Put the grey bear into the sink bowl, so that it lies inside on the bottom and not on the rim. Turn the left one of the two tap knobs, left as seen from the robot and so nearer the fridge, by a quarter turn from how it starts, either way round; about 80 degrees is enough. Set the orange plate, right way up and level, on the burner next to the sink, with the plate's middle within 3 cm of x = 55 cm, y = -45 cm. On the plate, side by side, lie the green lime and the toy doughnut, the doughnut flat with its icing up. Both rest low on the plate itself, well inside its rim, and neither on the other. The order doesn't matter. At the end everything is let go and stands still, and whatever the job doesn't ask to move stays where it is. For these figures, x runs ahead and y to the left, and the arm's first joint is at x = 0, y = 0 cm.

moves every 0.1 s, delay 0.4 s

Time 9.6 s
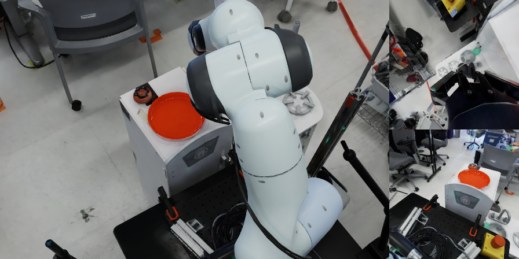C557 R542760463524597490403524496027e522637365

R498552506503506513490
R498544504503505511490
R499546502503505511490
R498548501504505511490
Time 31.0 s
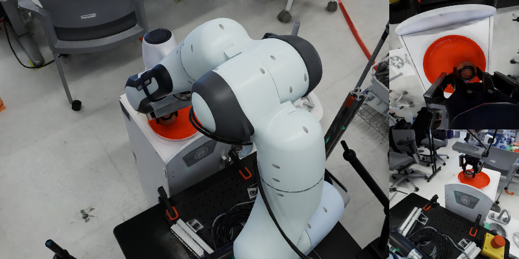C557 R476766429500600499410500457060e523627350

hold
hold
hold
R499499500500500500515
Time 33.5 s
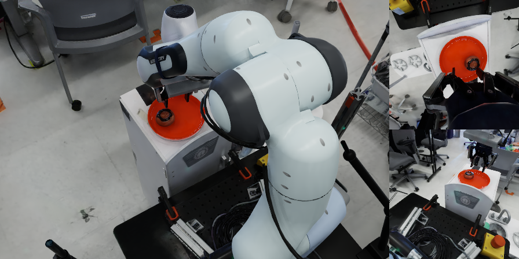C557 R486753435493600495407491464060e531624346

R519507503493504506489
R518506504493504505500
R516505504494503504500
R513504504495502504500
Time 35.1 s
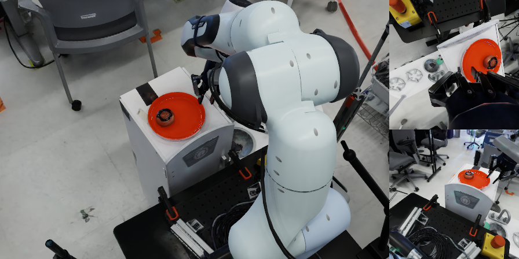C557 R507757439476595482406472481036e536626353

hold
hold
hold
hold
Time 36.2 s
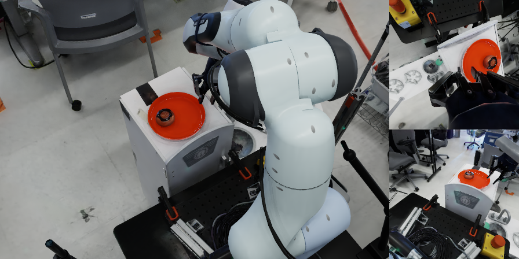C557 R507757439474594479406470482036e535627355

R494516498503500499500
R494516497503500499500
R495512498503500499500
R496508498
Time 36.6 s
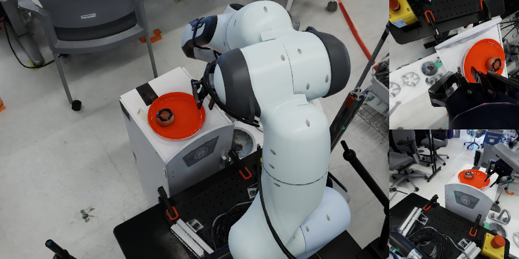C557 R506763437474594478406470482036e534629357

R497505498503500499464
R498503499503500499464
R498503499503500499467
R498503498502500499477
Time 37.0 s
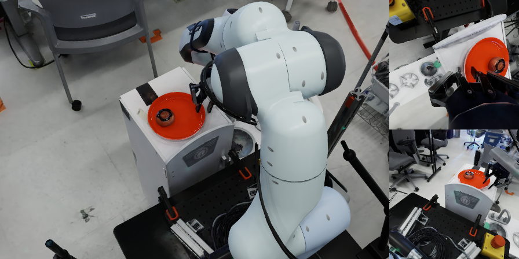C557 R505766437474594478406470482036e533630359

R498502497502500499488
R498501497501501500495
R499501497
R499501497
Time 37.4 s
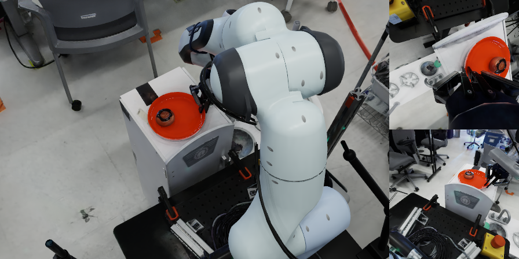C557 R505767437474594479406470481009e532630359

R500501497
R500501497
R500501498
R500501498
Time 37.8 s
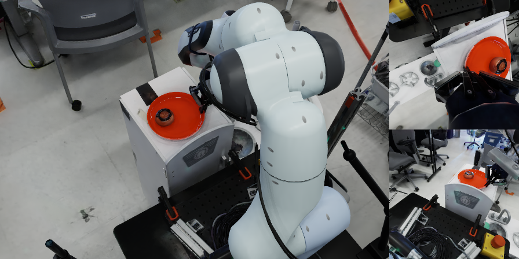C557 R504767437474595480406470481004e532630359

R500494499
R500486499
R502477500
R503468502
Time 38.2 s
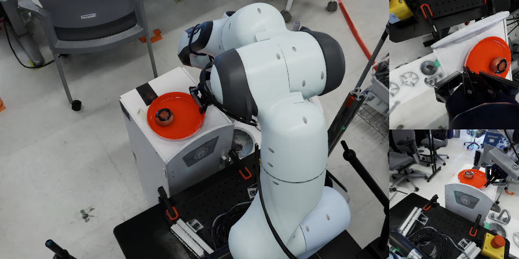C557 R504767437474595480406470481004e533629358

R507457504
R510449505
R511457504
R510468504
R509480503
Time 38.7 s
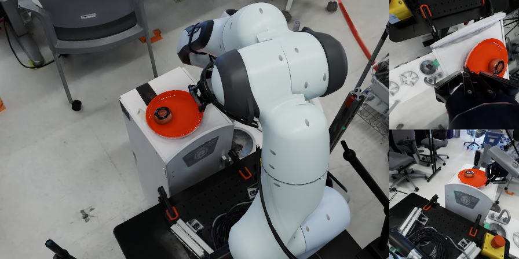C557 R503764437473595481406470481004e533628356

R508488502498499498496
R508490502498499498496
R506490503
R503491503
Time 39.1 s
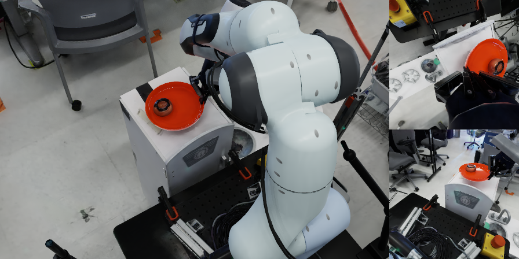C557 R504755438473594482407469481004e536625352

R501494502
R499498501
R499500500
hold
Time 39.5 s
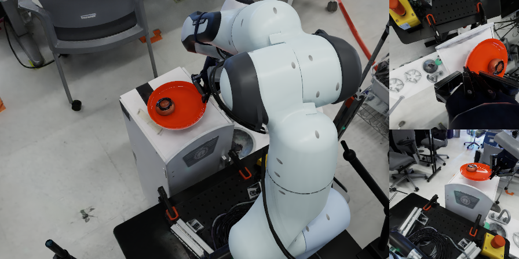C557 R506754438474595480406470481004e536625352

hold
hold
hold
hold
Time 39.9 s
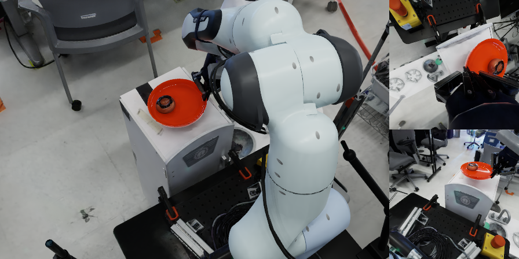C557 R506752439474595480406471481004e536625351

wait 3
R513500506500505500496
R526498513500510500496
R533497517500512500496
R539497520500514500496
R540498521500516501496
R536500519500515501496
R536504518500516502496
R536508518500516502496
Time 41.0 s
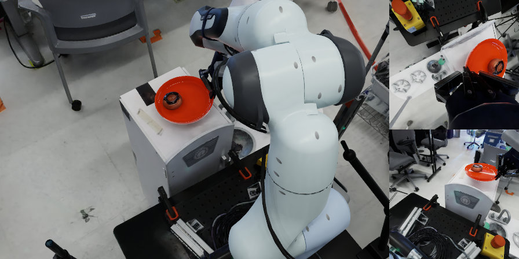C557 R513752441474595482405472489004e537625352

R539512519500517502496
R528511516501513502496
R529514517501513502496
R531516517502515501496
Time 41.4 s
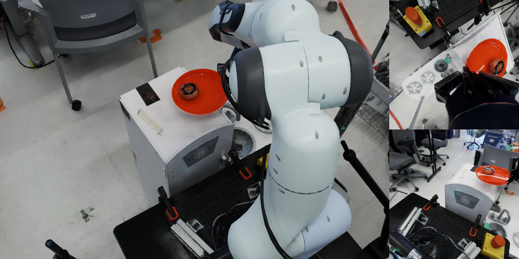C557 R526751445473595486404473503004e540625352

R538518518502517501496
R532516516502514501496
R534517516502514501496
R536518517502515501496
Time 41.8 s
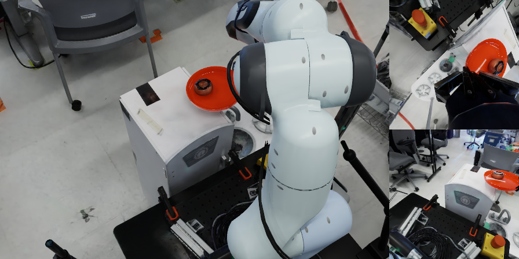C557 R537753447470595489405472516004e542626354

R540520518502517501496
R534518516502514501496
R534522517502514500496
R533526519502515500496
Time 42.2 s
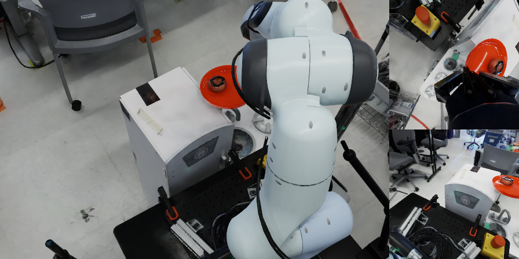C557 R547757449469595493408472529004e544628357

R536530520502517500496
R530527518501514500496
R530532519501517500496
R528536520502520500496
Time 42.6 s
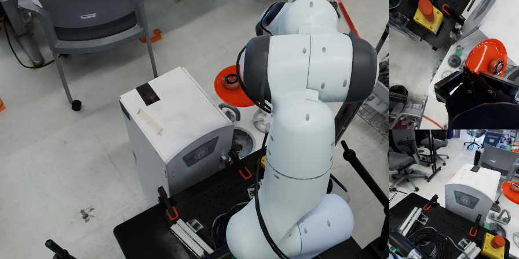C557 R558761451468595498413472541004e545630361

R522532519502518500496
R521536518501520500496
R519539519501523500496
R517544521502527500496
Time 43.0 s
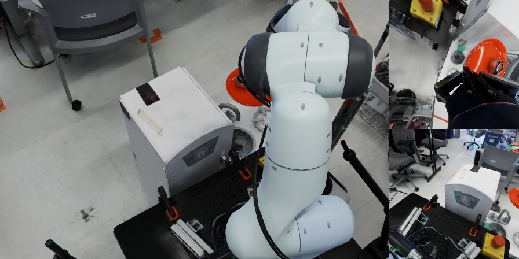C557 R566768454468595502420472554004e547634367

R515548521502529500496
R512552520501529500496
R510553519501529500496
R509553519501530499496
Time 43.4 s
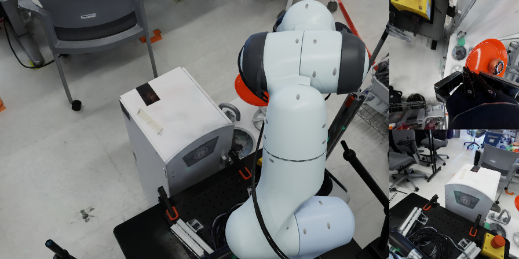C557 R572777457469595509433472568004e547639372

R509553518501530499496
R509553517501530499496
R509553516501530500496
R509554515502530500496
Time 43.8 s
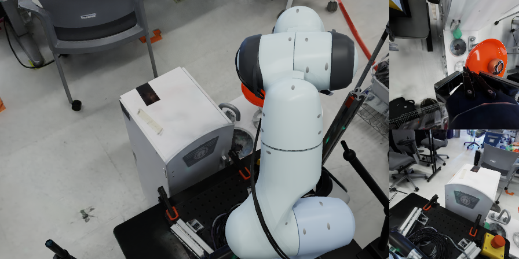C557 R574790460473595517454472584004e546646379

R510554514502531500496
R510556513501524499496
R509557511501516499496
R509559511501511499496
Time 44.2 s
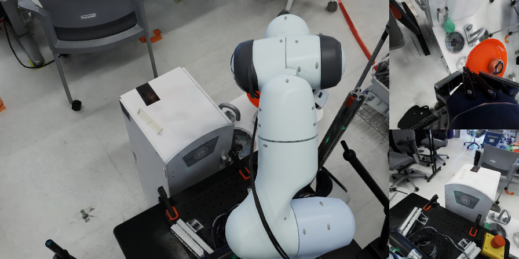C557 R575803464479595524479472594004e545655386

R509545509501508500496
R510546508501506500496
R510547507502505499496
R508552507502504499496
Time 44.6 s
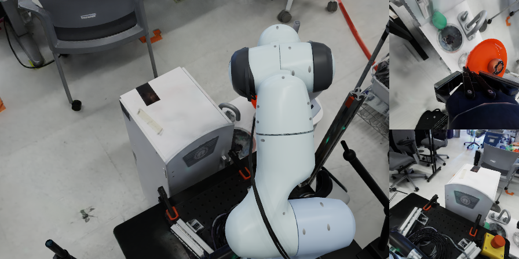C557 R575817466485595527498472596004e544666392

R507546505502503499496
R507547503502502499496
R507545503502502499496
R507542503502503499496
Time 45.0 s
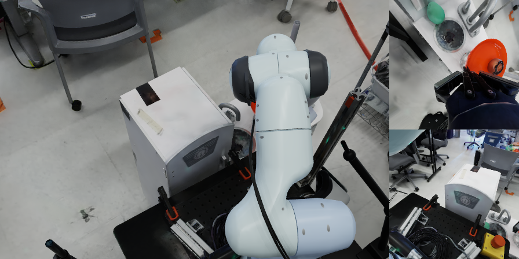C557 R576828468485595527501473596004e546677395

R508535503503503499496
R507531502503503499496
R507528502503502499496
R507525501502502499496
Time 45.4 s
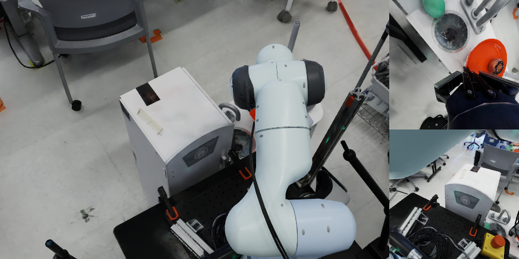C557 R576839468485595527502473596004e547686397

R507521501502502499496
R506519500502503499496
R506518499502503499496
R506519499502503499496
